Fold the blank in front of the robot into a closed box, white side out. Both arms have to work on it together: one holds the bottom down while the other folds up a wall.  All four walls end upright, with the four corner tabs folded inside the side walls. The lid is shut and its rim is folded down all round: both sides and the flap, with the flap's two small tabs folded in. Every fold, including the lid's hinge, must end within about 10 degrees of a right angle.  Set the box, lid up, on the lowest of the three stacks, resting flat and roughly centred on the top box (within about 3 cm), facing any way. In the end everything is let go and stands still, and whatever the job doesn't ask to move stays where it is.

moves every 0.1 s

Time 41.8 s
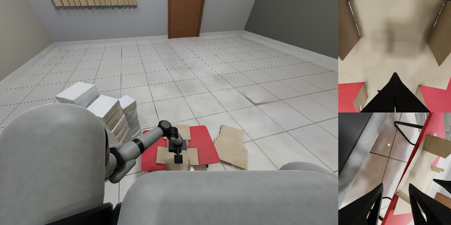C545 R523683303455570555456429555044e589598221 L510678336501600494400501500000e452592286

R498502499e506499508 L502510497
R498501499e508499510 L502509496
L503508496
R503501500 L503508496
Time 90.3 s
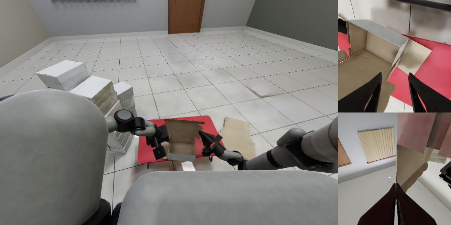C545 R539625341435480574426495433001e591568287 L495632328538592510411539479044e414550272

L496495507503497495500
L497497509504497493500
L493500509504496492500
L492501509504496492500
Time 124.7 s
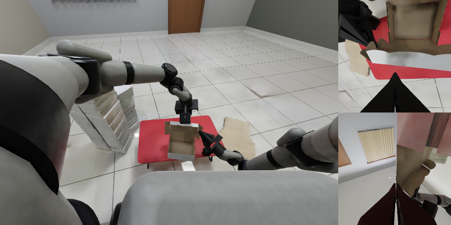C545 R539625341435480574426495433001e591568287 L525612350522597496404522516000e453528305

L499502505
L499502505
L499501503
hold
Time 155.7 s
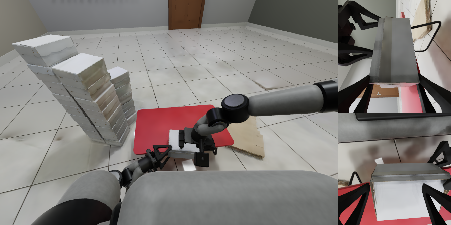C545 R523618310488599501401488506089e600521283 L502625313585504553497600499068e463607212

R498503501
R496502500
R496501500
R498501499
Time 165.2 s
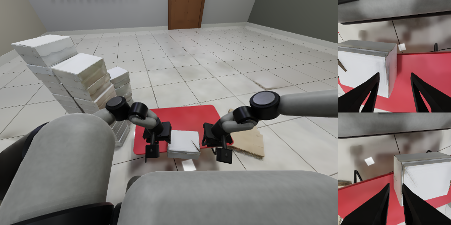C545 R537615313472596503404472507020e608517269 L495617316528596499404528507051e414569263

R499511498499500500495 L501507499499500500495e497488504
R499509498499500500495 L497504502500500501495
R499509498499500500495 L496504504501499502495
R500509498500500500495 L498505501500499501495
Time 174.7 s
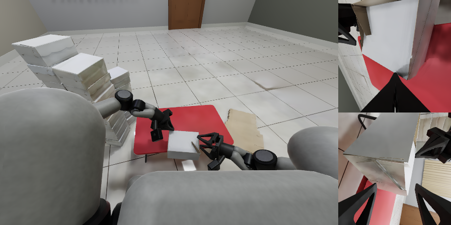C545 R533622322421530554475405516065e620555253 L505617334565576496424565505000e419558279

R498501500
R499502499
R500502499
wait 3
L500502500
L500503500
R499500500 L500503500
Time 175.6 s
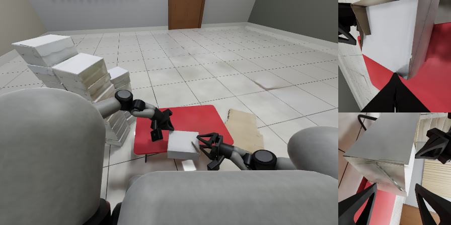C545 R532622322421530554475405516065e620555253 L505617334565576496424565506000e419558279

R498500499 L500502500
R498498499 L500502499
R499498499 L500502499
R499497499 L500503499
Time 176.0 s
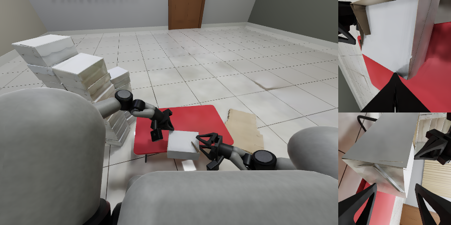C545 R532621322421530554475405517065e620555253 L505617335565576496424565506000e419558279

R500497498 L500502499
R500497498500499500500 L500502499
R500496497499498500500 L500502499
R500497498
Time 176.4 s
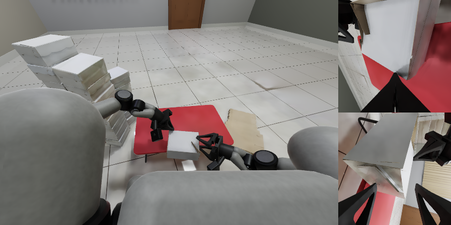C545 R531621320421531553474405517065e620554253 L505617335565576496424565506000e419558279

R499496498500497500500
R499496498
R500495498500497500500
R500496499
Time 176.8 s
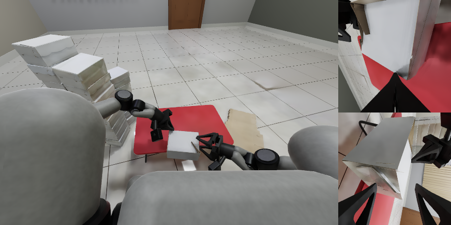C545 R531619319419531550473405516065e621552254 L505617335565576496424565506000e419558279

hold
hold
hold
R506498499 L500497500
R512499499 L500494500
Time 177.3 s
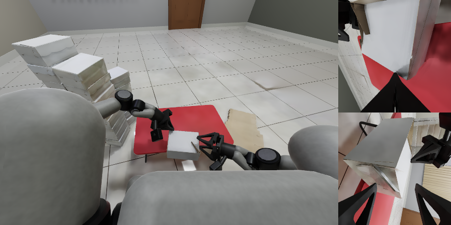C545 R532619319419531549474405516065e621551254 L505617334565576496424565505000e419558279

R516499499 L500490501
R515500500 L500489502
R512498500498499497500 L500490498505507501524
R507495495494497495500 L502489493508513502524
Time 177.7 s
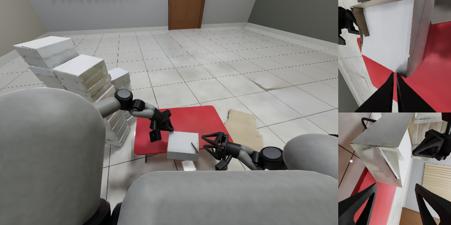C545 R538620321419533548471406517065e623549256 L505617334563578496423563511013e420558279

R505492500496497495500 L505490493506511500520
R508490506498497494460 L505491493506512500500
R508490505497496494460 L504491491508514501500
R507490506499497494460 L506491493507511500500
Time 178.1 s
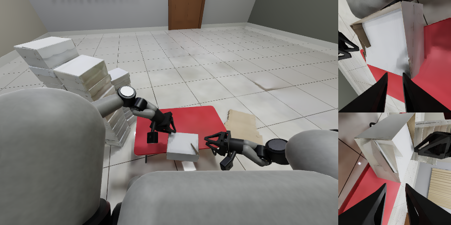C545 R541618322419542542463409520024e623541257 L506616331559580492425559529024e421560280

R508489507499497494468 L506491492507512500500
R508489506497496493484 L504491491508514501500
R508490507499497494500 L506490492506511500500
R505493505501499497500 L506491492507512500500
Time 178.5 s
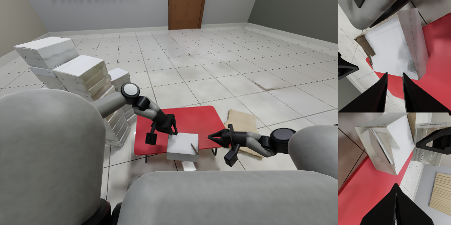C545 R543614324421548538456412520000e623535259 L506615327556582491429553547024e422562280

R501498501 L504492490509516501500
R495497504499499499500 L506491488508516500500
R491496508498498498500 L507492490506512500500e501500505
R489493511499498497500 L505494492505510500500e499495505
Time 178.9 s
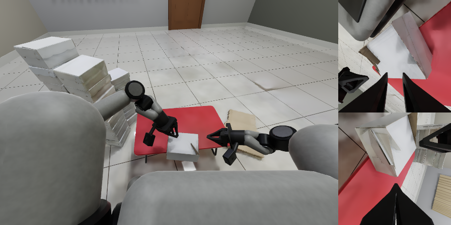C545 R542614325422552536453414521000e623536259 L508614324553584489439546564024e424565280

R491493511500498497500 L503493494505509501500
R490494510499498498500 L502493496505509501500
R488494511499498498500e495505505 L503495493505510501500
R488495512499498497500e494504507 L506495491506511500500e498494505
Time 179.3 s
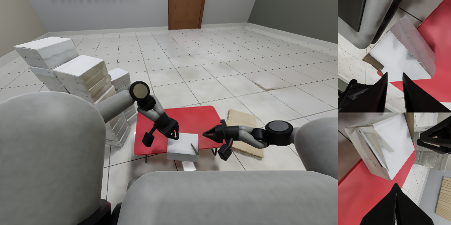C545 R537614326423556531450417524000e622540259 L508614321549586489447540574024e425566281

R491493515502497496500 L505495493505509500500e496486505
R489488519504498497500 L502494494505509500500
R490500511500498496500 L500495498507509501500
R489503509498498496500 L502497493506510501500e497485505
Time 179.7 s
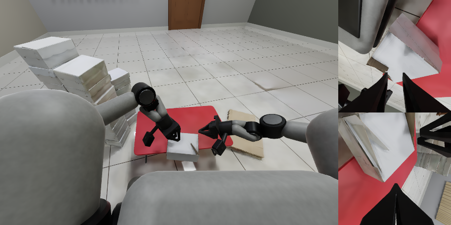C545 R533613331425560529444420522000e621543262 L510614319547588489457534584024e424564281

R491500510 L503498491503508501500e496479506
R491499510500499498500 L500495498505507501500
R491502509499499497500e495506511 L499495501507508501500
R490501509499499497500e495505512 L501499494505509502500e498478506
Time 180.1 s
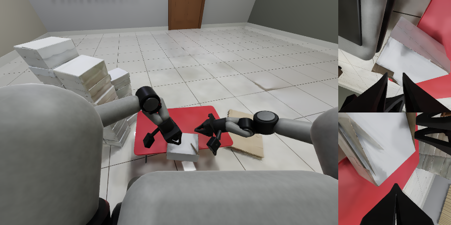C545 R529614333427563526441422522000e620547265 L510615316544589489466528590024e424559282

R491500509 L502498495504508501500e499474507
R493500508500499499500 L499495502505505501500
R497501505 L497498501505506502500
R500500504 L500500495505509502500e502471506
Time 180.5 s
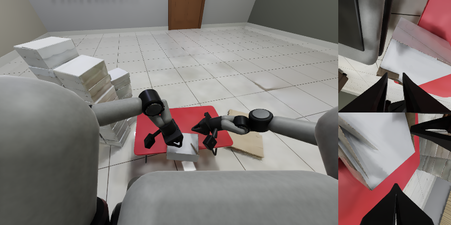C545 R526615334427564525440423521000e619549267 L511616313542590490475523594024e424551284

R501499503 L502499495505510501500e505463507
R501500502 L500495502507508501500
R501499502 L500495503506507501500
R501499502e499493504 L502496500505507501500
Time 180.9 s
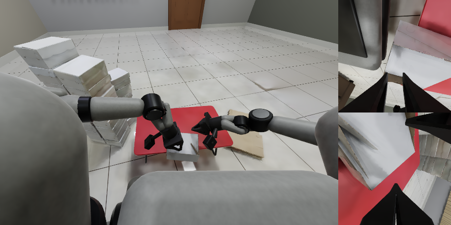C545 R526615335428564525440423522000e619549267 L511617311540591491485516597024e426539286

R501499502e499493504 L502496500505507501500
R500498502 L503496499505507501500
R500498502 L502497500505507501500
L503497501504506501500
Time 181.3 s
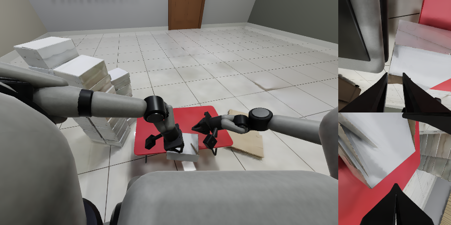C545 R527615335428564525439424521000e618548268 L512617309538592491493512599024e429532287

L502497501505505501500
L502497500505506501500
L502498499505507501500
L502498501505507501500
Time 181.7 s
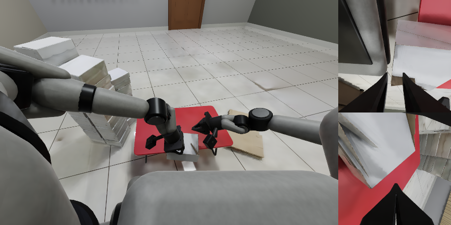C545 R527615335428564525440423522000e618548268 L512618308536593493501507600024e433525288

L502498501505506501500e511485500
L502498501505506501500e510487499
L502497502503503501500
Re499494502 L501496503e503497497
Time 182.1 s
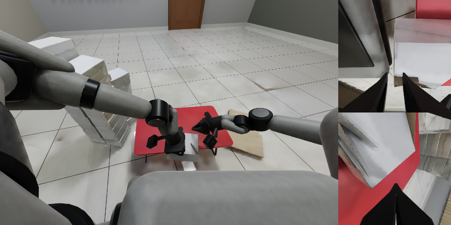C545 R527615335427564525440423522000e618548268 L513618307535594494508503600024e436521289

Re499495502 L500497503e500500496
R500497502 L499498502
R500497502 L500497502
L501497502
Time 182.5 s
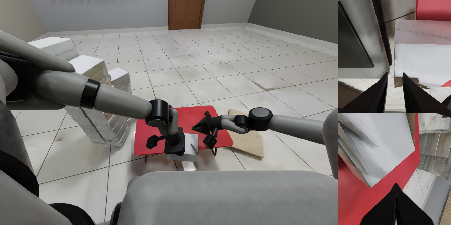C545 R527614335428564525440423522000e618547269 L513618307535594494507503600024e436521289

L500497502
L500498502
hold
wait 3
L499502498
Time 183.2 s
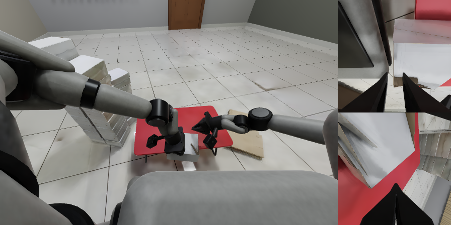C545 R527614335427564525440423522000e618547269 L513618307534594495507503600024e436521289

L498506496501500500500
L499509496e510490502
L499509496e513488504
L501506501
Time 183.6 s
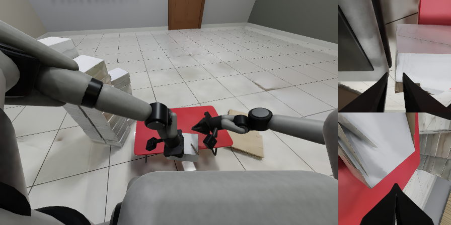C545 R527615335427564525440423522000e618547269 L512621307534594496507502600024e439519290

L502503500
L501502498500501500476
L500501498499501500476e507492501
L500501497499500500489e506493501
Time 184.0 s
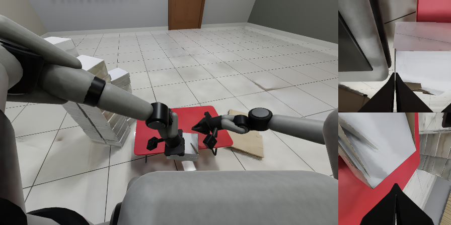C545 R527615335427564525440423522000e618547269 L513622307534594496507502600001e440518291

hold
hold
hold
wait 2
L500500500500499500500
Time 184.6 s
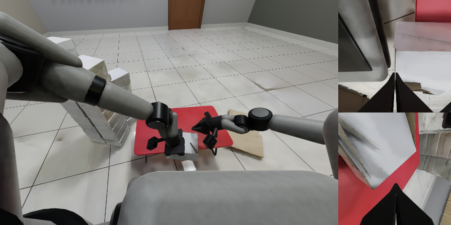C545 R527615335427564525440423522000e618547269 L513622307534594497507501600001e441517291

L500500502500497500500
L500499504500496500500e509488500
L500499505500495500500e512485500
L499499506500496500500
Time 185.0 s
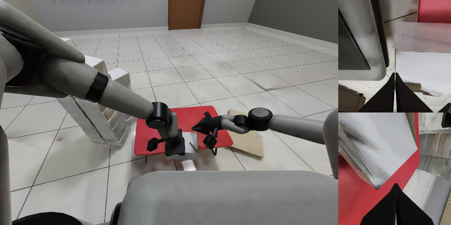C545 R527615335427564525440423522000e618547269 L513622308535594497502502600001e443514291

L499498507501496500500
L499499505501497500500e505493500
L499499504e506493500
L499499503
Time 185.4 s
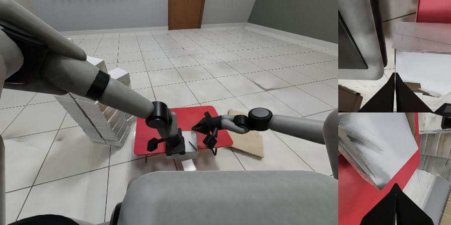C545 R527615335427564525440423522000e618547269 L513622309535594498499502600001e445513291

L499499503
L499499503
L499499502
L499499502
hold
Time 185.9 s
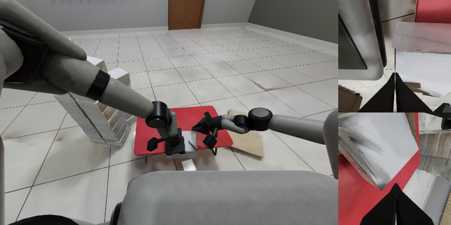C545 R527615335427564525440423522000e618547269 L513622309535594499499502600001e445513291

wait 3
R499501499501499499500 L500497500
R499502497 L500496500
R499503497 L500497500
R500505498 L501497499e506493500
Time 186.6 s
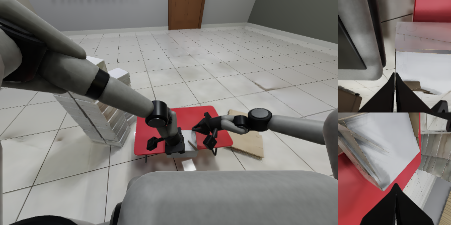C545 R527615335428565526438424520000e618547269 L513622309535594499498501600001e445512291

R500505501 L501498498e507492500
R498506501 L502498500
R500507502 L502498501
R501506502
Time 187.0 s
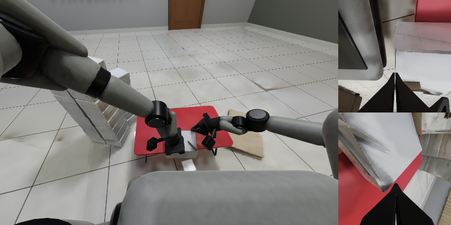C545 R526617336428565526439424520000e617549269 L512622309535594499498502600001e446511291

R501504501
R500503500
L501498499
L501498500
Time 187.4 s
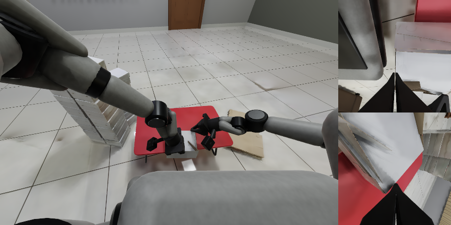C545 R526618336428565526439424520000e617550270 L513622309535594499498502600001e447511291

R501501502495499500500
R501501504491499500500
R501498506494501500500 Le505495500
R501498506495500500500 Le505495500
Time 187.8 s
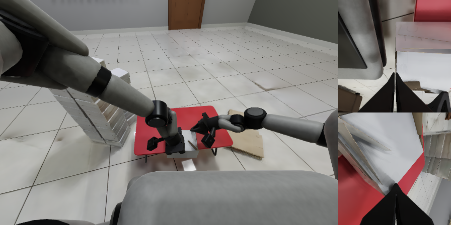C545 R526619337428566519439425526000e616551272 L513621309535594499499502600001e447510291

R501499506493500500500
R501498508492500499500
R501498506493500499500
R501499506494500500500
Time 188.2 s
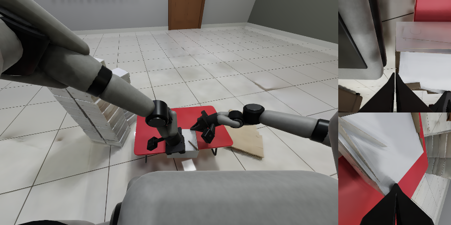C545 R526619338428568512439429534000e615552274 L513621309535594499499502600001e448510291

R501499506494501500500
R501499507493501499500
R501499506493500499500
R501499505496500500500
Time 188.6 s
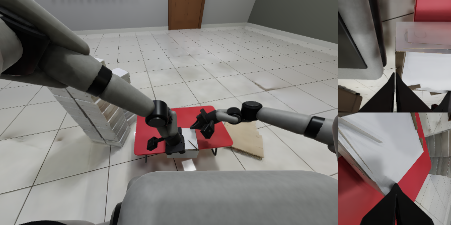C545 R526619340428569507439432540000e613553277 L513621309535594499499502600001e448509291

R501499505496500500500
R501499505494500500500
R501499506493500499500
R501499506493500499500
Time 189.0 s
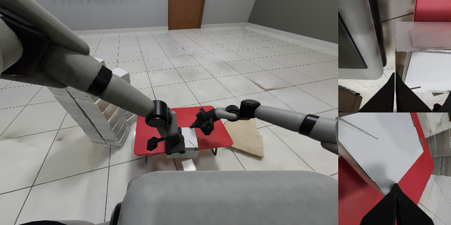C545 R526620342428569501438436546000e611555279 L513621309535594499499502600001e448509291

R501499505495500499500
R501499503
R501498501
R501498501
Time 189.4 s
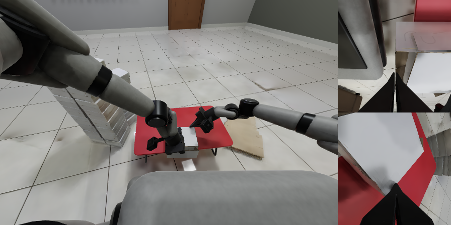C545 R526620342428570498438438548000e610555280 L513621309535594499499502600001e448509291

R502498501
R502498501
R501498501
R501498501
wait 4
R500501504494500500500
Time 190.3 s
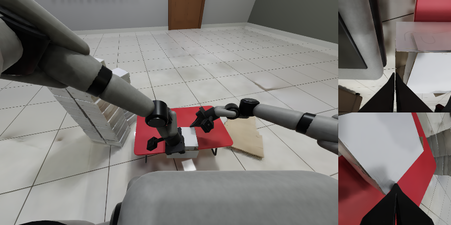C545 R526620342429570497438439549000e610555281 L513621309535594499499502600001e448509291

R500503508488500500500
R498504511486500500500
R495503509486500501500
R495503509487500501500
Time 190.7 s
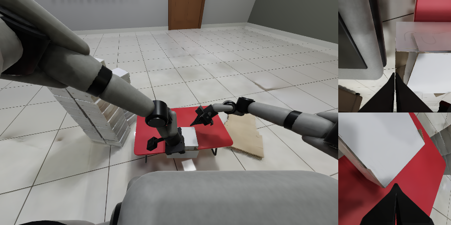C545 R527622346429569484438450561000e605559286 L513621309535594499499502600001e448509291

R496504509487499501500
R496502506492499501500
R495502504493500501500
R496503504491500500500
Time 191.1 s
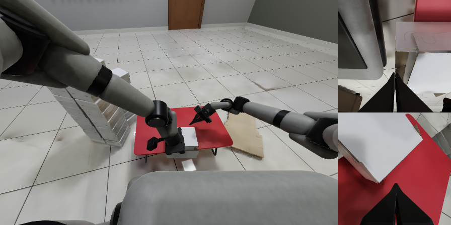C545 R527624349429566474438459567000e600562291 L513621309535594499499502600001e448509291

R497504505491500500500
R496503504492500500500
R496502504492500501500
R497503504492500501500
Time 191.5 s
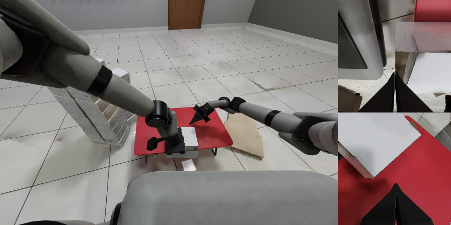C545 R527626351429562467438467571000e595564294 L513621309535594499499502600001e448509291

R497503503493500500500
R496504500494499500500
R497503501494499500500
R498504502493500501500
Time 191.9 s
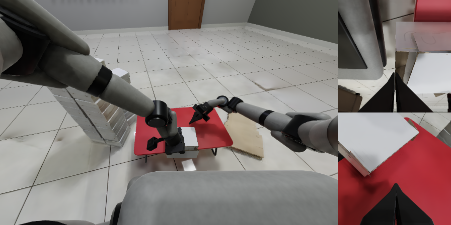C545 R527627352430560462437473573000e591566296 L513621309535594499499502600001e448509291

R497504501493500501500
R496504500494500501500
R496505499494500500500e487497508
R497506500493501500500e485496510
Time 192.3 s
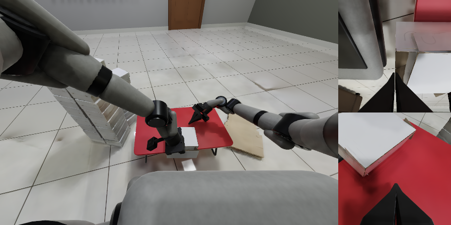C545 R527629352429556457438480576000e586567299 L513621309535594499499502600001e448509291

R498505500493499499500
R495501501494499500500
R495501502495500501500
R497501500497500501500
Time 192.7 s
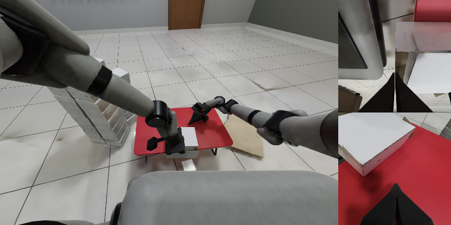C545 R526630353429553453438485577000e581567301 L513621309535594499499502600001e448509291

R498502499
R497501498e496497502
R498501498
R498501498
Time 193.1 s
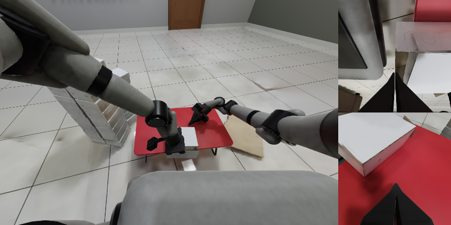C545 R526630353429552452438486577000e580567302 L513621309535594499499502600001e448509291

R498499500
R498500499
hold
hold
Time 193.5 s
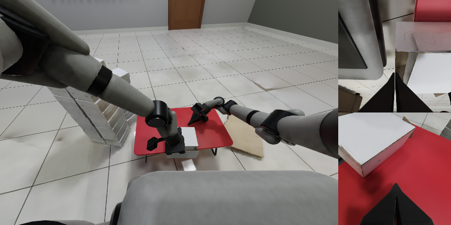C545 R526630353429552452438486577000e580567302 L513621309535594499499502600001e448509291

hold
R500494500504500500500
R499488499509500500500
R502487500508500500500
R506486502508501499500
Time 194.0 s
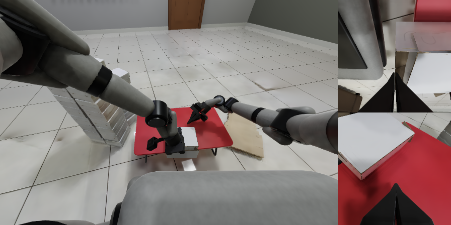C545 R524627353429556457438479575000e585564300 L513621309535594499499502600001e448509291

R503486500510501499500
R502489499508500499500
R504489498507501499500
R503490493508501499500e516480493
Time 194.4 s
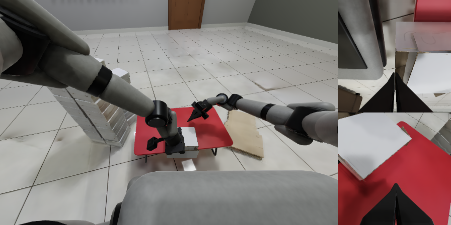C545 R524622352428560464438470573000e591559298 L513621309535594499499502600001e448509291

R504490490510500499500e518478491
R506487494511500499500
R505488492511500499500
R504492488510500499500
